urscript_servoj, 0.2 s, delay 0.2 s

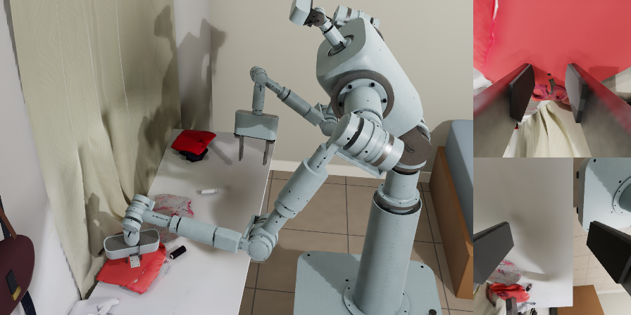R joints 148 -94 -97 -110 14 123 116, 475 -162 128, 4 24 -97, -98 17 0, 85. L joints -158 -85 100 -69 -35 80 -121, 797 315 42, 21 -46 -86, 91 41 1, 35. Base. Head 0 66. Camera 287 1531 1298, 12 -82 -56, -99 -15 0
servoj([2.5832, -1.6394, -1.6871, -1.9150, 0.2456, 2.1451, 2.0198]) # right
rq_move(8) # right
servoj([-2.7639, -1.4845, 1.7506, -1.2064, -0.6091, 1.3907, -2.1175]) # left
rq_move(155) # left
set_base([0.000, 0.000, 0.0000])
set_head([0.0005, 1.1529])

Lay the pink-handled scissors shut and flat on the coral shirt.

rq_move(9) # right
servoj([-2.7644, -1.4736, 1.7479, -1.2532, -0.6165, 1.4516, -2.1283]) # left
set_base([0.000, 0.000, 0.0003])
set_head([0.0000, 1.1517])
